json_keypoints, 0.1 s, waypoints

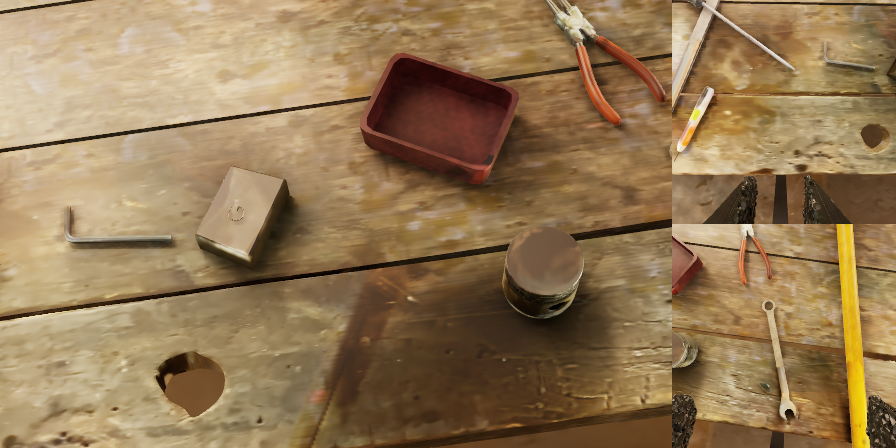R 267 -312 245, 51 5 -86, 7 -100 -1, 86. L 294 293 262, 38 -3 -93, -7 -100 0, 25. Camera -2 6 761, 44 0 -90, -17 -98 -8
{"right": {"points": [205.5, -317.3, 347.8, 263.4, -258.7, 245.6, 270.9, -364.7, 244.4]}, "left": {"points": [248.8, 297.0, 373.5, 292.6, 270.7, 262.6, 295.9, 316.0, 262.4]}}

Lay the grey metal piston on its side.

{"right": {"points": [200.7, -287.0, 316.2, 272.0, -230.1, 221.8, 276.6, -336.2, 221.1]}, "left": {"points": [268.5, 254.0, 337.5, 315.4, 230.6, 227.2, 316.9, 275.7, 227.5]}}
